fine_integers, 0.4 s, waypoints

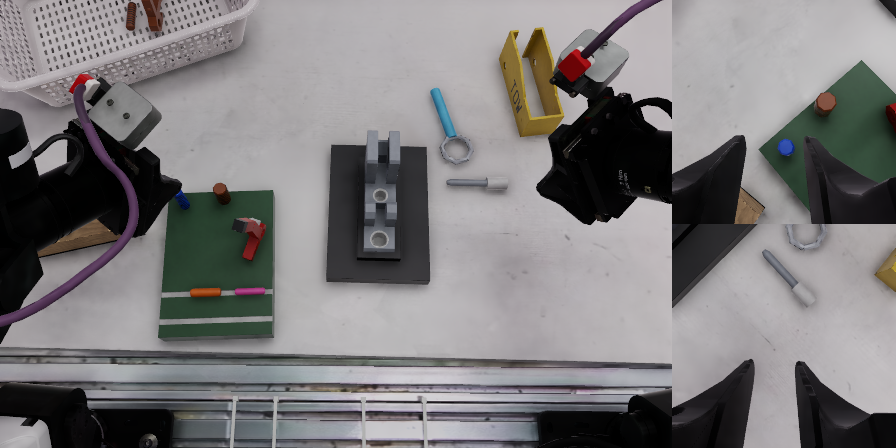R 257 -200 151, 51 49 -71, 70 -71 1, 26. L 274 215 119, 69 -52 -50, -62 -78 -5, 38. Camera -3 17 690, 36 1 -93, 1 -100 -1
25702,-20037,15063,-24633,-10143,-10269,2600,27425,21531,11896,23472,-8574,13758,3789

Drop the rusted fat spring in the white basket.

25691,-20035,15050,-24639,-10144,-10255,2554,26612,19750,13081,22924,-12681,10214,3796
